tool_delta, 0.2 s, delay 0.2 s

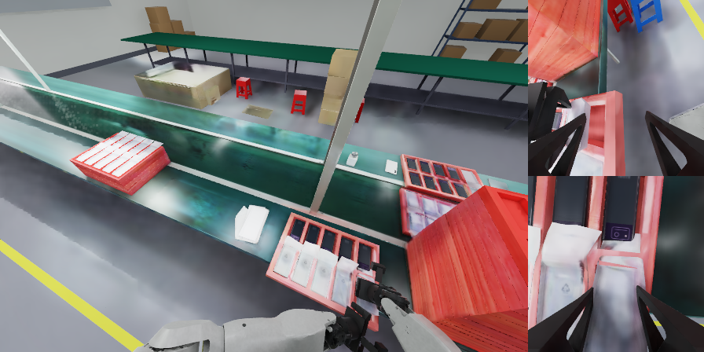R 413 837 170, 13 91 40, 94 1 -33, 61. L 364 836 49, 79 60 7, -35 55 -76, 88. Base. Camera 881, 0 72 69, 100 0 0

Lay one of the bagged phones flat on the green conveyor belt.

R508499469499508499459 L511502489497501495501 B500500500
